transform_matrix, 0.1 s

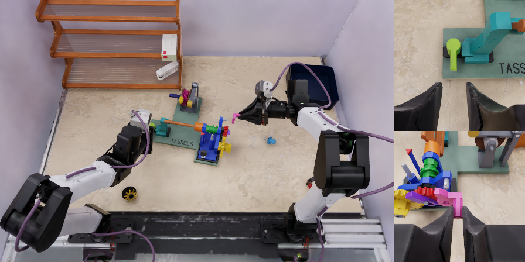R 362 -152 147, 19 95 -24, 98 -20 0, 11. L 312 180 73, 84 -18 -50, -21 -98 1, 32. Camera -154 12 966, 48 -1 -88, 0 -100 1
right matrix: 0.043 0.981 0.190 0.362 0.240 -0.195 0.951 -0.152 0.970 0.005 -0.243 0.147; gripper: 0.011
left matrix: 0.495 -0.210 0.843 0.312 -0.100 -0.978 -0.185 0.180 0.863 0.007 -0.505 0.073; gripper: 0.032

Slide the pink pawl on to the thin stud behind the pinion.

right matrix: 0.044 0.980 0.196 0.367 0.247 -0.201 0.948 -0.145 0.968 0.007 -0.251 0.145; gripper: 0.000
left matrix: 0.496 -0.210 0.843 0.312 -0.101 -0.978 -0.185 0.180 0.863 0.006 -0.506 0.073
